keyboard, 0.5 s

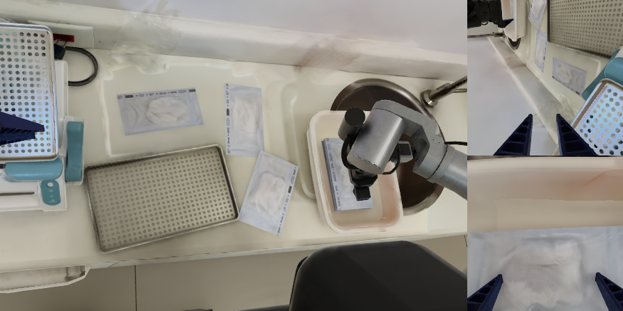R 593 806 258, 50 87 6, 12 0 -99, 96. L -86 609 203, 83 51 23, -49 86 -14, 27. Camera 852, 32 90 30, 94 -34 0

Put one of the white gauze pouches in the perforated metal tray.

R> a18 r38 s5 k1 q2 j1
